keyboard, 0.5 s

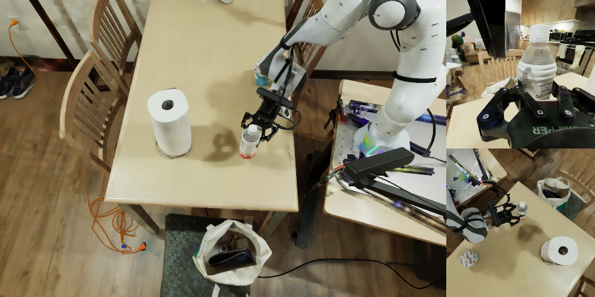R 108 984 537, -51 10 -85, -86 -3 51, 58. Camera 1144, 1 89 46, 100 -1 0

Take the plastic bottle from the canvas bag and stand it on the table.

> d5 f19 w24 k2 e3 l1 x40
